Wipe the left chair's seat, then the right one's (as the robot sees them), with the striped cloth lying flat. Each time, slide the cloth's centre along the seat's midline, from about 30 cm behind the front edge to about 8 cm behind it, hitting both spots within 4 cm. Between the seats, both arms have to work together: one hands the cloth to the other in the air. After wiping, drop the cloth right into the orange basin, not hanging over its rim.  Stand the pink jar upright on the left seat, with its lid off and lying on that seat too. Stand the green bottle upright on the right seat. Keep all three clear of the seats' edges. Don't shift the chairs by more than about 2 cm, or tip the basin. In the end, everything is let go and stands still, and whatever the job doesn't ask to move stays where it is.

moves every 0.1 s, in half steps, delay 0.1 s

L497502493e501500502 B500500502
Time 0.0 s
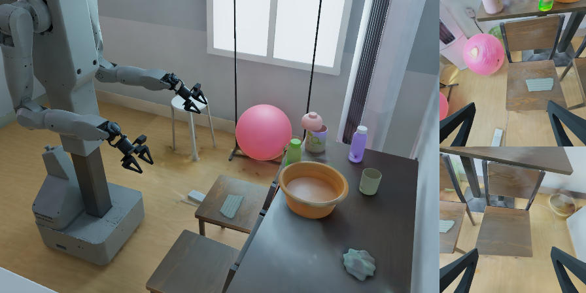C535 R424757577571560463465485408089e285727640 L479755707577560477462513408089e335727757 E500549

L488514468498504501500e501500508
R502496499 L474526439494508502500e502498516
L458540422493510505500e504498526
L443556415494510507500e508496536
L426572415495510509500e509494544
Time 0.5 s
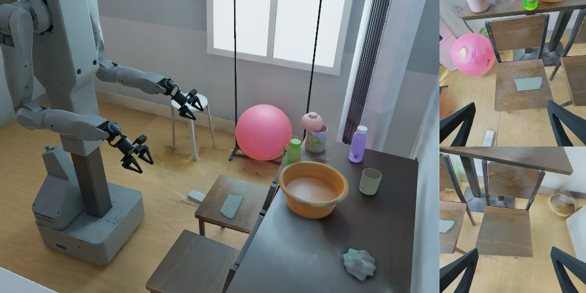C535 R424757577571560463465485408089e285727640 L470762691574560469456507410089e335726761 E500549

L409590426497508514500e508492548
L392606444500506517500e510490552
L381614465504504520500e509490555
L378620490507500523500e508488553
L378618512511498522500e509488550
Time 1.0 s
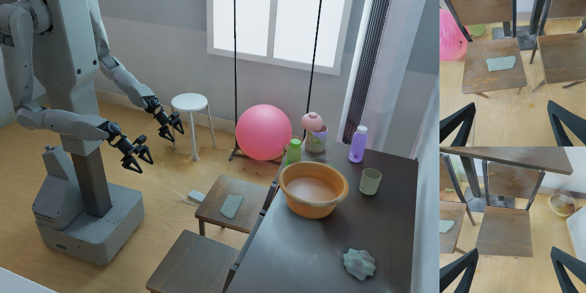C535 R424757577571560463465485408089e285727640 L440788674561571465451498413089e337724773 E500549

L386608528513498521500e508486546
L403590536513496516500e507488540
L429566539511496513500e505490530
L461540526507498508500e505494517
L493514514e503498507
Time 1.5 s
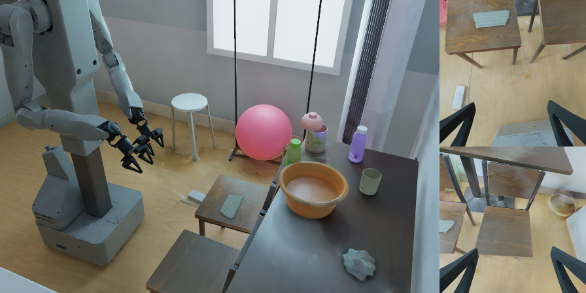C535 R424757577571560463465485408089e285727640 L416808681550582473453500412089e338722781 E500549

L501504504
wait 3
B505500500
B510500500
B515500500
B518500500
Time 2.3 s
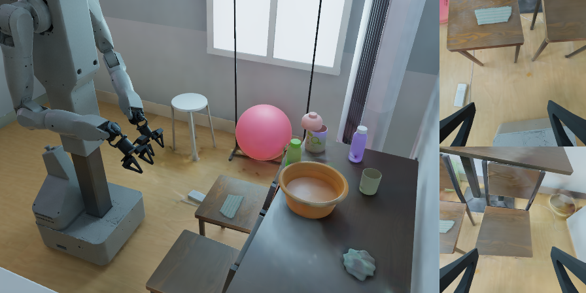C535 R425757577571560463465485408089e287727639 L418808681551582474453500412089e340721781 E500549

B520500500
B520500500
B520500500
B520500500
B520500500
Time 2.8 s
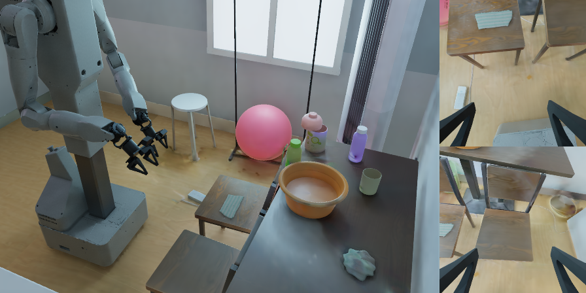C535 R431757574571560463465485408089e292727637 L424808678551582474453500412089e345721779 E500549

B520500500
B520500500
B520500500
B520500500
B520500500
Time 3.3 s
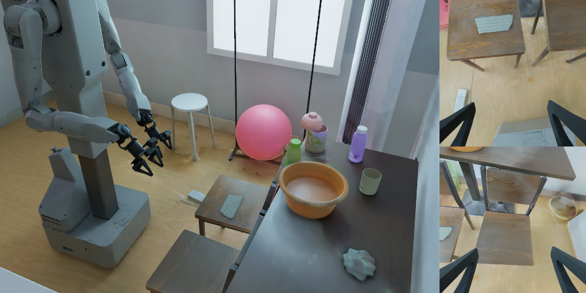C535 R437757572571560463465485408089e299727635 L430808676551582474453500412089e352721776 E500549

B520500500
B520500500
B520500500
B520500500
B520500500
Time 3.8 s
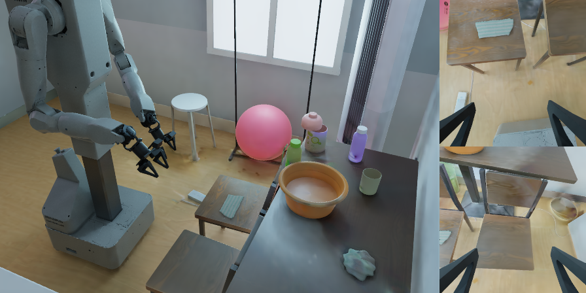C535 R443757570571560463465485408089e304727633 L436808674551582474453500412089e357721774 E500549

B520500500
B520500500
B520500500
B520500500
B520500500
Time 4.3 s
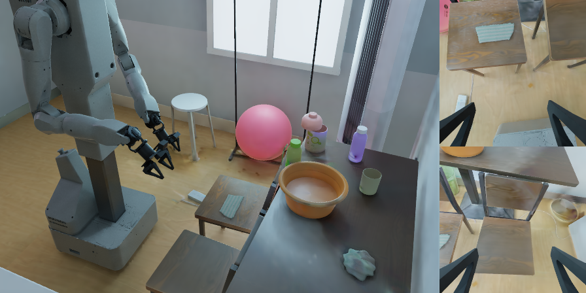C535 R448757567571560463465485408089e310727630 L442808671551582474453500412089e363721772 E500549

B520500500
B520500500
B520500500
B520500500
B520500500
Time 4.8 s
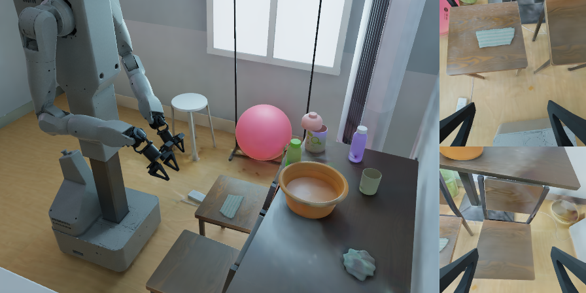C535 R454757565571560463465485408089e316727628 L448808669551582474453500412089e369721770 E500549

B520500500
B520500500
B520500500
B520500500
B520500500
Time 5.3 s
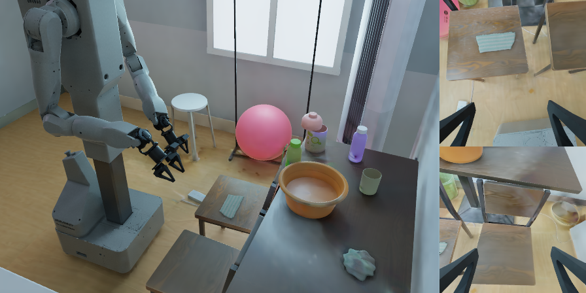C535 R460757563571560463465485408089e322727626 L454808667551582474453500412089e375721767 E500549

B520500500
B520500500
B520500500
B520500500
B520500500
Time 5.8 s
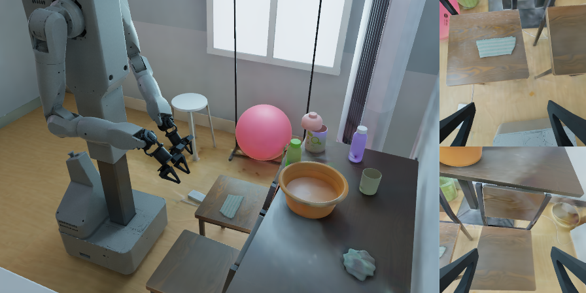C535 R466757560571560463465485408089e328727623 L459808664551582474453500412089e381721765 E500549

B520500500
B520500500
B520500500
B520500500
B520500500
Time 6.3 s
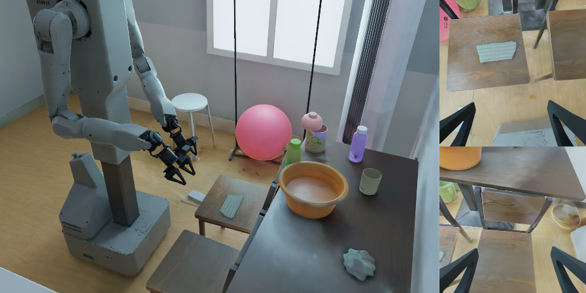C535 R472757558571560463465485408089e334727621 L465808662551582474453500412089e387721763 E500549

B520500500
B520500500
B520500500
B521500500
B521500500
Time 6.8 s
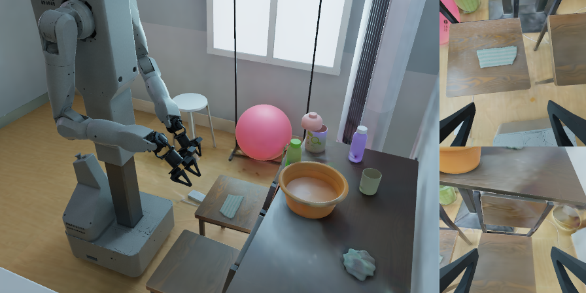C535 R479757555571560463465485408089e340727618 L472808659551582474453500412089e393721760 E500549

B521500500
B520500500
B520500500
B520500500
B520500500
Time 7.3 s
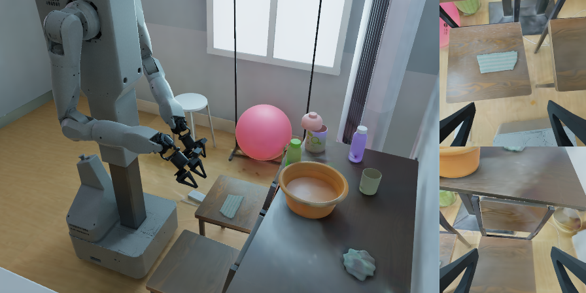C535 R484757553571560463465485408089e346727616 L477808657551582474453500412089e399721758 E500549

B520500500
B520500500
B520500500
B520500500
B520500500
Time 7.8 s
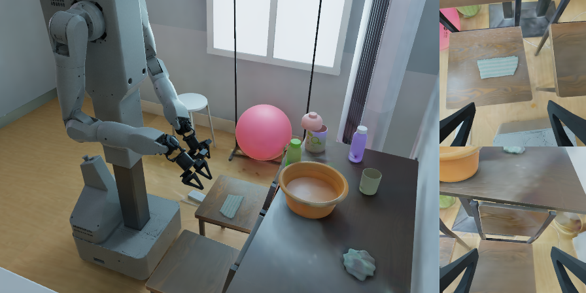C535 R490757551571560463465485408089e352727614 L483808655551582474453500412089e405721756 E500549

B520500500
B520500500
B520500500
B520500500
B520500500
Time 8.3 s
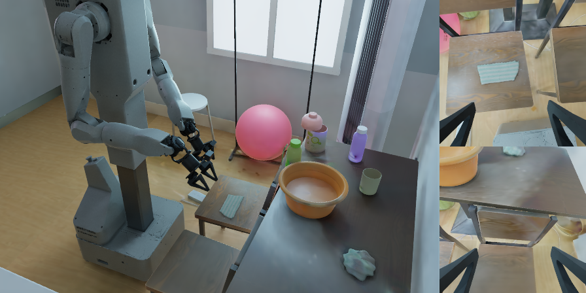C535 R496757549571560463465485408089e358727612 L489808653551582474453500412089e411721753 E500549

B520500500
B520500500
B520500500
B520500500
B520500500
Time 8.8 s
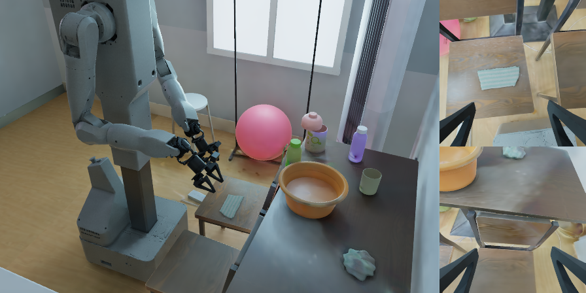C535 R502757546571560463465485408089e363727609 L495808650551582474453500412089e416721751 E500549

B520500500
B520500500
B520500500
B520500500
B520500500
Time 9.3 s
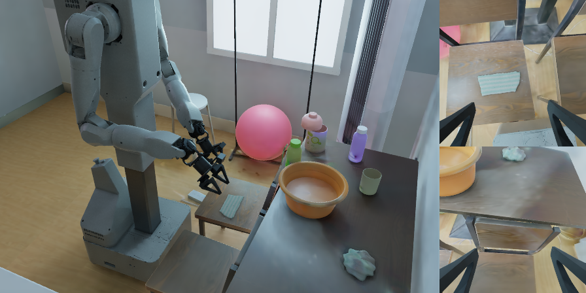C535 R508757544571560463465485408089e369727607 L501808648551582474453500412089e422721749 E500549

B515500500
B510500500
B506500500
hold
hold
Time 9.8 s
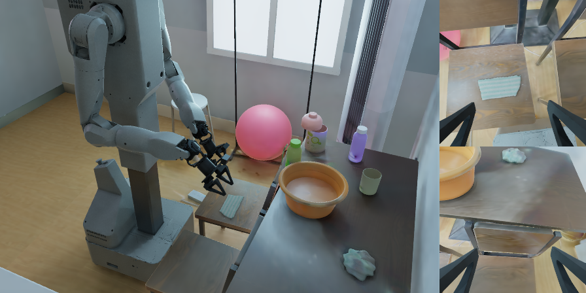C535 R511757543571560463465485408089e373728606 L504808647551582474453500412089e426722747 E500549

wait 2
R502516499e500514500 L500514500e500514500
R500530500e500528500 L500528500e500528500
R500540500e500540500 L500540500e500540500
R500544500e500544500 L500544500e500544500
R500544500e500544500 L500544500e500544500
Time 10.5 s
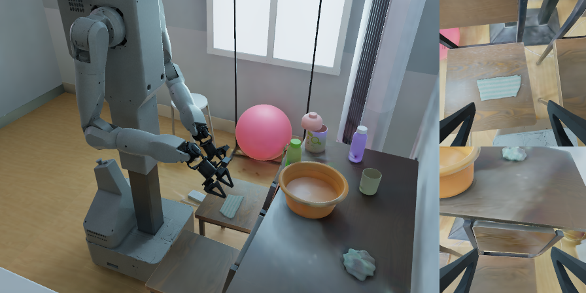C535 R511763543571560463465485408089e373733606 L504814647551582474453500412089e426727747 E500549

R500544500e500544500 L500544500e500544500
R500544500e500544500 L500546500e500544500
R500544500e500546500 L500546500e500546500
R500546500e500546500 L500546500e500546500
R500546500e500546500 L500544500e500546500
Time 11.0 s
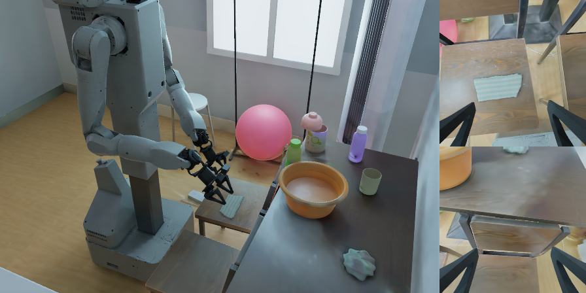C535 R511771543571560463465485408089e373741606 L504822647551582474453500411089e426735747 E500549

R500546500e500544500 L500544500e500544500
R500544500e500544500 L499544498e500544500
R500544500e500544500 L499544498e500544500
R500544500e500546500 L500544500e500544500
R500546500e500546500 L500544500e500544500
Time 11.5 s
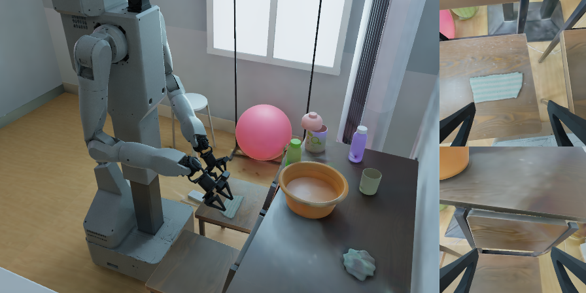C535 R511779543571560463465485408089e373749606 L504831647551582474453500411089e426744747 E500549

R500546500e500546500 L500544500e500546500
R500546500e500546500 L500544500e500544500
R500544500e500544500 L500544500e500544500
R500544500e500544500 L499544498e500544500
R500544500e500544500 L499544498e500546500
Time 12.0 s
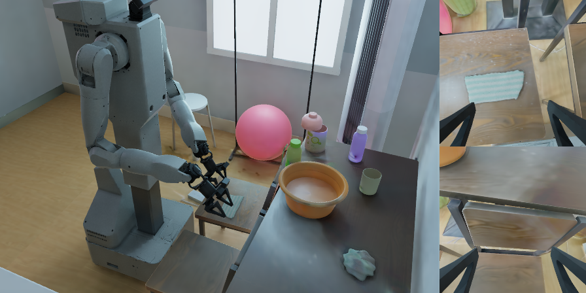C535 R511788543571560463465485408089e373758606 L504839647551582474453500411089e426753747 E500549

R500544500e500546500 L501544497e500546500
R500546500e500546500 L500544500e500546500
R500546500e500544500 L500544500e500544500
R500546500e500544500 L500544500e500544500
R500544500e500544500 L500544500e500544500
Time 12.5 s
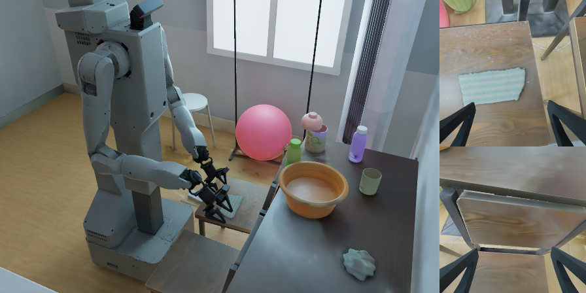C535 R511797543571560463465485408089e373767606 L504848647551582474453500411089e426761747 E500549

R500544500e500546500 L500544500e500544500
R500532500e500534500 L500534500e500532500
R500522500e500522500 L500522500e500520500
R500512500e500512500 L500512500e500512500
R500510500e500512500 L502508499e501510502
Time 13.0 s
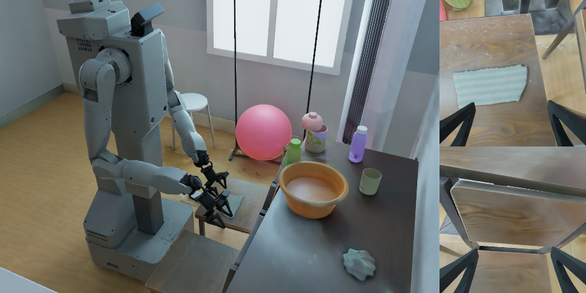C535 R511803543571560463465485408089e373772606 L504854647551582474454501411089e426767747 E500549

R500508500e500512500 L502506499e501512502
R500510500e500512500 L502508499e501512502
R500508500e500510500 L501506497e500510500
R500508500e500510500 L502508499e501510502
R500508500e500512500 L502508499e501512502
R500510500e500514500 L501508497e499514503
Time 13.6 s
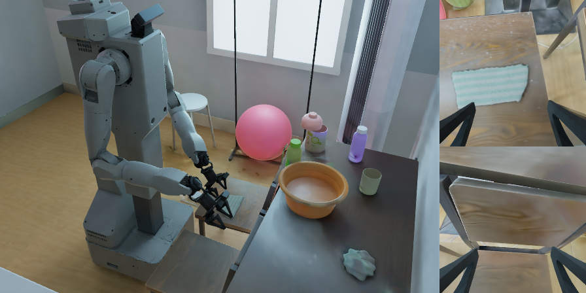C535 R511805543571560463465485408089e373774606 L505856647551582474454501411089e426768747 E500549

R500510500e500514500 L499508498e499514503
R500510500e500510500 L499506498e499510503
R500508500e500510500 L499508498e501510502
R500508500e499512498 L499508498e499512503
R500508500e499514498 L502508499e499514503
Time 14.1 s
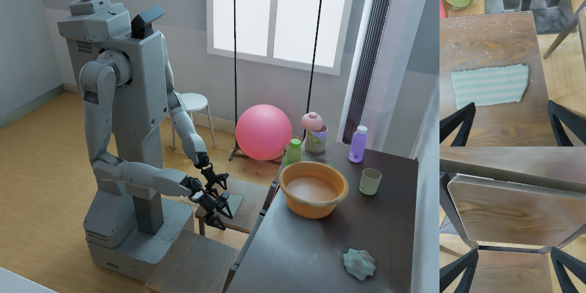C535 R511806543571560463465485408089e373775606 L505857647551582474454501411089e426769747 E500549

R500510500e500514500 L499510498e499514503
R500508500e500510500 L499508498e499510503
R500506500e500508500 L500504500e499508503
Re500508500 Le499506503
Re500508500 L497504499e499506503
Re500508500 Le499506503
Re500508500 Le499506503
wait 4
L510516487502500499495
L521532477505500496495
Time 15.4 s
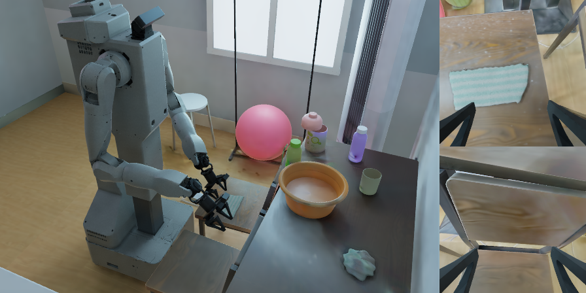C535 R511806543571560463465485408089e373776606 L505859647551582475454501411087e427771744 E500549

L538546455510500492490
L547554439510500492490
L553556432510500494490
L557556432512498491490
L549544444510498492490
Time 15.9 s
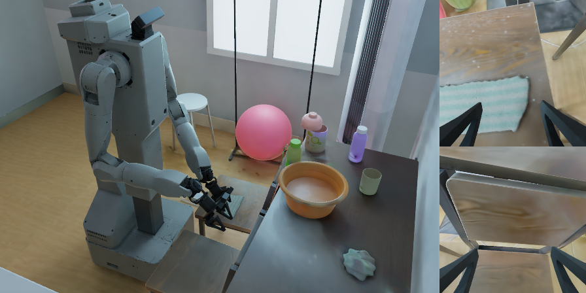C535 R511806543571560463465485408089e373776606 L515874637556581484455514412068e433774727 E500549

L535534454507500495490
L519516473503500497490
L510508492501500497490
L504504505502500499490
L502504506502500499490
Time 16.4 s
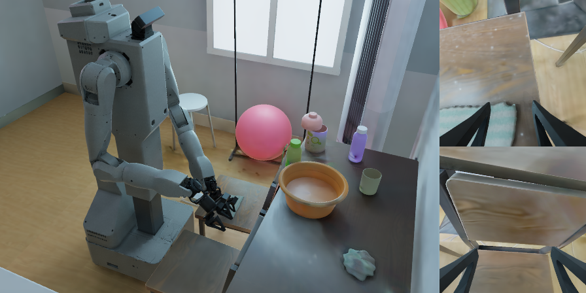C535 R511806543571560463465485408089e373776605 L519878629558580486455517412047e438774713 E500549

L501502504500500500490
L501502504500500500493
L503502503
L503502503
hold
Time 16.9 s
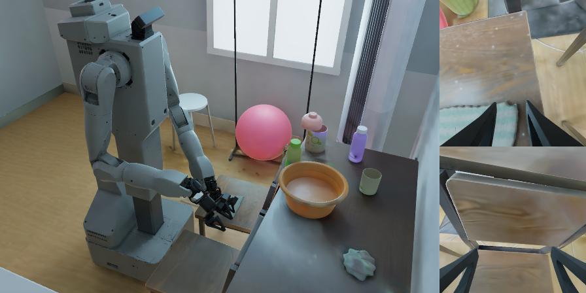C535 R511806543571560463465485408089e373776605 L519878630558580486455517412036e438774713 E500549

hold
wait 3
L498512501
L497522503
L497528503
L497526497
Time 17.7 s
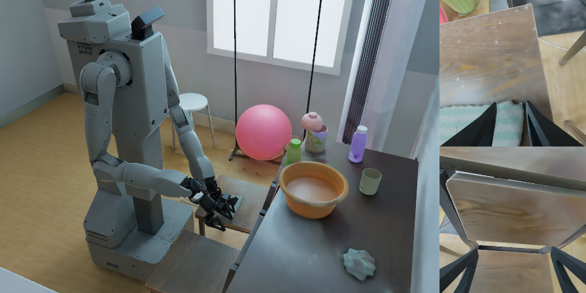C535 R511806543571560463465485408089e373776605 L519882633558581488456518412036e438774712 E500549

L497516488
L499508486
L500504489498502501495
L500502494500502500495
L500502496500502500490
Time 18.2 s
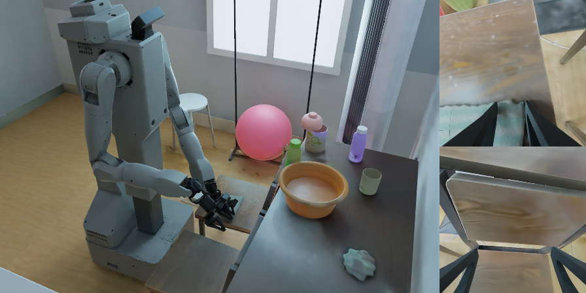C535 R511806543571560463465485408089e373776605 L519883632558581487455518412032e439774710 E500549

L500502496500500500490
L499502496500500500490
L499504498500500500490
L500504500500500500490
L498504501500500500492
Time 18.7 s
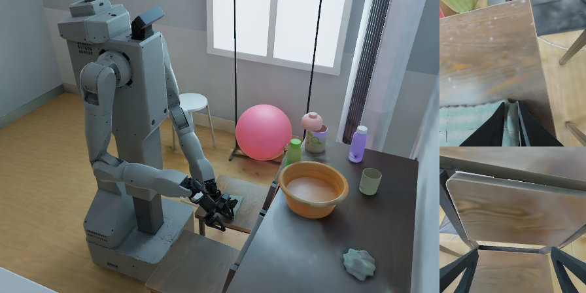C535 R511806543571560463465485408089e373776605 L519883631558580486455518412012e439774710 E500549

L499504503500500500494
L499504503500500500495
L500502500500500500495
L499502498500500500495
L499502498500500500505
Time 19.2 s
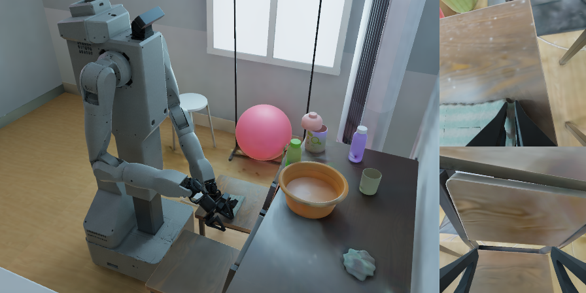C535 R511806543571560463465485408089e373776605 L519883631558580486455518412009e439774710 E500549

hold
hold
hold
L517494500494504502500
L534486499490508506500
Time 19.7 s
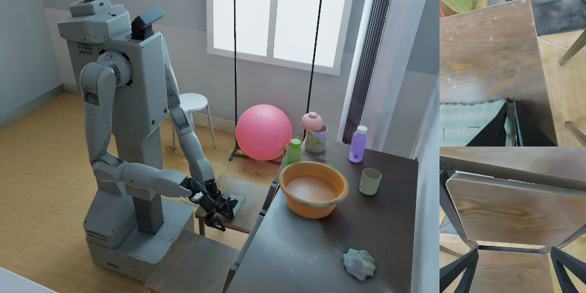C535 R511806543571560463465485408089e373776605 L519883630556581483452514413009e442773710 E500549

L565488502482512509500
L597492511477514511500
L615492513485514506500
L617492518497512499500
L597492507501512497500
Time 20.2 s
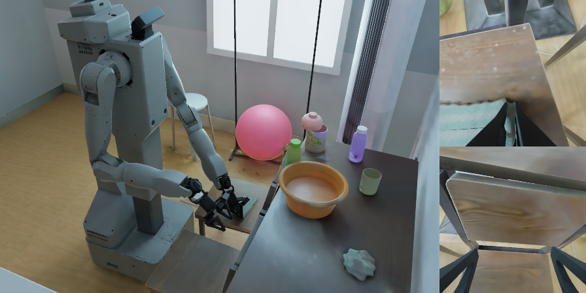C535 R511806543571560463465485408089e373776605 L540883633546582467441501419009e452770711 E500549

L577492493499514498500
L521494498499506498500
L473494508499496498500
L419506523499494503500
L392522547500492506500
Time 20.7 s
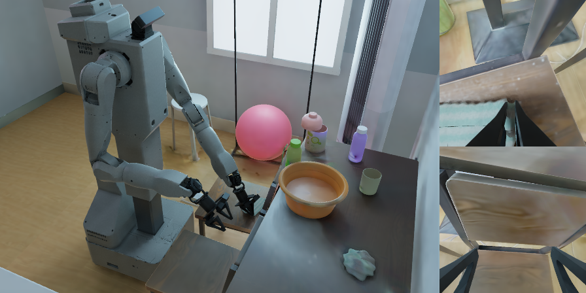C535 R511806543571560463465485408089e373776605 L539879632547581464439500420009e453769715 E500549

L391522562501490504500
L398514557501490502500
L402506545501490502500
L403504538499490503500
L401504539498492501500
